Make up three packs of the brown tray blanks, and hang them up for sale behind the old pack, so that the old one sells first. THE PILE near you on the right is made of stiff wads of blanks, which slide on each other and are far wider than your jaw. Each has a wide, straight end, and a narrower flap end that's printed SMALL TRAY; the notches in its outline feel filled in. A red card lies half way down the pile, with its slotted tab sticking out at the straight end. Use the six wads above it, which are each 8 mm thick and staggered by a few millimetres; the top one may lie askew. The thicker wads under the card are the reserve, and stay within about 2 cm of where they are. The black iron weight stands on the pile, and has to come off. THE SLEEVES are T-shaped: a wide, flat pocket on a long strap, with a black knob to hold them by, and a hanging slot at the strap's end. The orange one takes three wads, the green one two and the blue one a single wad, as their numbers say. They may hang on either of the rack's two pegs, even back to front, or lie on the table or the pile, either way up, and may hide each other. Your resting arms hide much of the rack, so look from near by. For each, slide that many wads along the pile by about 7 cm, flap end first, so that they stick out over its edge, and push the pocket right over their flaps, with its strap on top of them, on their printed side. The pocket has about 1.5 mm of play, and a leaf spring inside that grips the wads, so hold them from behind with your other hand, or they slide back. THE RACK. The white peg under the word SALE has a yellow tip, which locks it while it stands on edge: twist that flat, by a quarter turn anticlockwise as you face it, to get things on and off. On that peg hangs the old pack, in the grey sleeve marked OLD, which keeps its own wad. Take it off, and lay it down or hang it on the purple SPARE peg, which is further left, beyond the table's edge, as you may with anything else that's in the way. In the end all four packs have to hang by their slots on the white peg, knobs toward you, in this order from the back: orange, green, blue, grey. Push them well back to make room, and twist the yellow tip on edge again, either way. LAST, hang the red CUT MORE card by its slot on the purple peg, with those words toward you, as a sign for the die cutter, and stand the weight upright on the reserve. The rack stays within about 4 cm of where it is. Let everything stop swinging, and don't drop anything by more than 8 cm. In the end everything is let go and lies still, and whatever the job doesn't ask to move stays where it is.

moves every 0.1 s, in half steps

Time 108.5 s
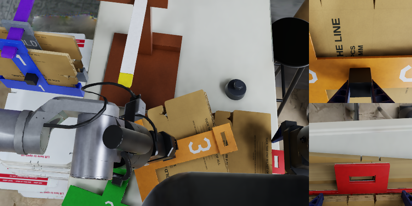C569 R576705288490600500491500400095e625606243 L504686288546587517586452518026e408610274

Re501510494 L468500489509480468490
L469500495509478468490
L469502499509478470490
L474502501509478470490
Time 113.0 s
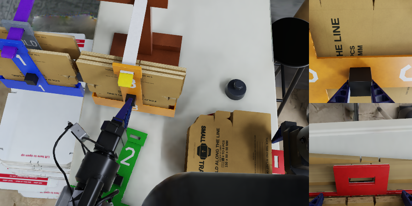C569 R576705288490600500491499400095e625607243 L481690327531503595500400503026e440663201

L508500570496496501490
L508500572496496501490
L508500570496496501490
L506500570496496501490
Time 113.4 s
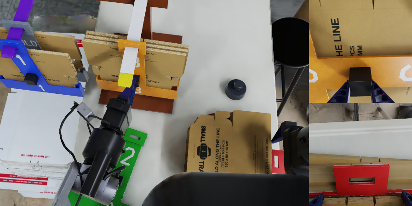C569 R576705288490600500491499400095e625607243 L483690341529506596500400506026e442666212

L508500570496496501490
L507500566496496501490
L503502542
L502502534498496502490
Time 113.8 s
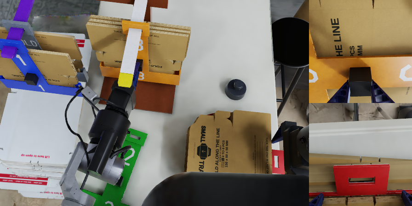C569 R576705288490600500491499400095e625607243 L485690351527508596500400508026e445667223

L502502534
L502500534498498500490
L501502528
L500500522
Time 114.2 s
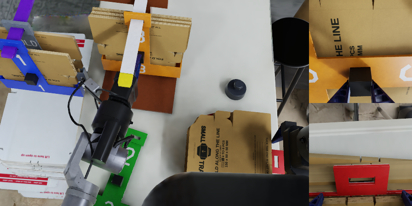C569 R576705288490600500491499400095e625607243 L486690357526509596500400509026e447667228

L499502518498498500490
L499502516
L498502514
L498502514498498502490
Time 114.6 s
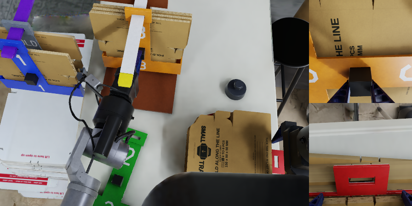C569 R576705288490600500491499400095e625607243 L486690360525509596500400510026e448666231

L498502514
L498500513
L497500507
L496500503
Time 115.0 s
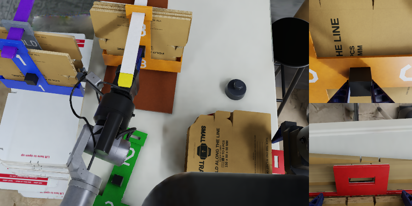C569 R576705288490600500491499400095e625607243 L486690361525510596500401510026e448666232

hold
hold
hold
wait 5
L500500500500498500525
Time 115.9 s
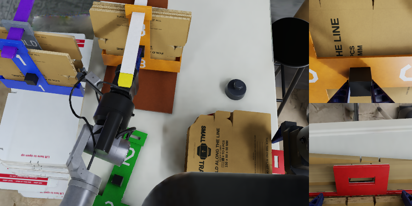C569 R576705288490600500491499400095e625607243 L486690362524510596501401510029e448666232

L500500500500500500525
L502506498498500498518
L499520494
L499520496
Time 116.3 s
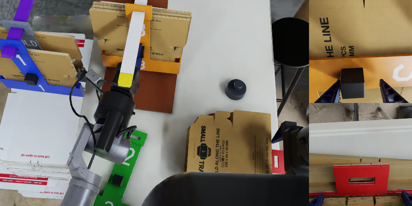C569 R576705288490600500491499400095e625607243 L486688362524509597500400509050e449666232

L497516496
L498510498
L493502471
L486498444496500501500
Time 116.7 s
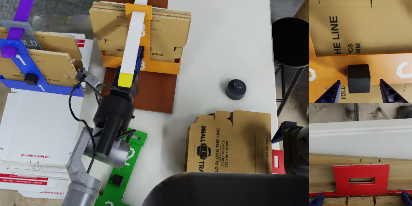C569 R576705288490600500491499400095e625607243 L485690358524511596500401511050e447667229

L492506430483502505500
L502508429473502507500
L510500452483502505500
L508504452478504504500
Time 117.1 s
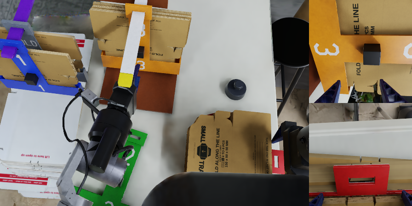C569 R576705288490600500491499400095e625607243 L485692346524527593504404527050e440666220

L504514438467504508500
L502508433465504508500
L501508433465504508500
L493510434465504508500e455486512
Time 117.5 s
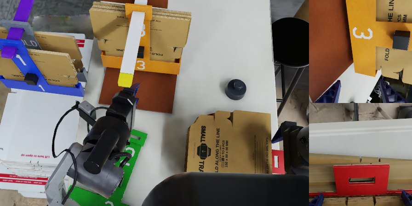C569 R576705288490600500491499400095e625607243 L484696331523553581510416553050e431664219

L491510435465506508500e458488517
L489506439467506508500
L486506442467506508500
L482508442467504508500
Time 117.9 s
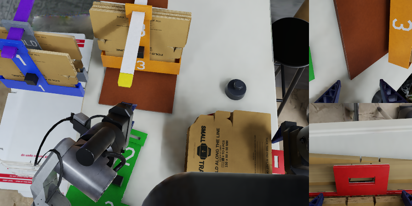C569 R576705288490600500491499400095e625607243 L482700317523575562517434573050e425662223

L482508442467504508500
L482508442465504506500
L480508445465504508500
L482510444467504508500
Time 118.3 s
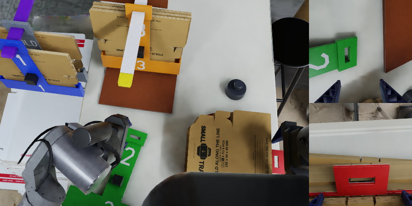C569 R576705288490600500491499400095e625607243 L478703303520590539523457587050e424661229

L484512442467504508500
L480514441465504508500
L480514441463504508500
L483512448467502508500e481482540
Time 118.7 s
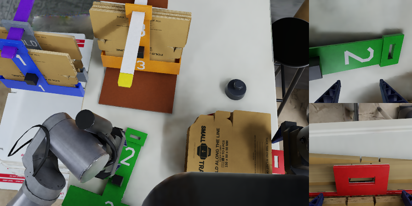C569 R576705288490600500491499400095e625607243 L475706289516598513527483595050e424660235

L487510458473502507500e474478537
L484512464479504508500
L493506481489502504500
L493504485490502502500e475480521
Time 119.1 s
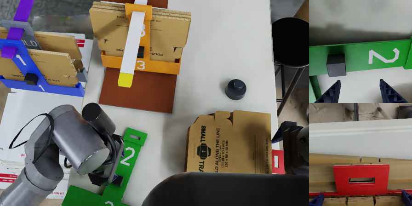C569 R576705288490600500491499400095e625607243 L473708283513599500529496596050e421658239

L491504481488502502500e472476523
L489506486490502504500
L496504489492502503500
L496504489492500503500e479480520
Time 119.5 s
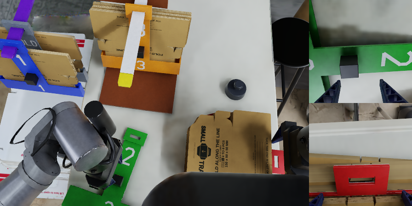C569 R576705288490600500491499400095e625607243 L472709279511599491530505595050e417654243

L496504489492500501500e474472525
L491504493494502503500
L495502493494502501500
L497502492e483478519
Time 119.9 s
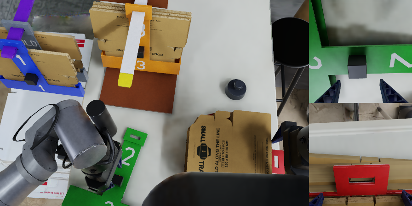C569 R576705288490600500491499400095e625607243 L471710276511598486531510595050e414651246

L497500496e483478517
hold
hold
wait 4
L502514500
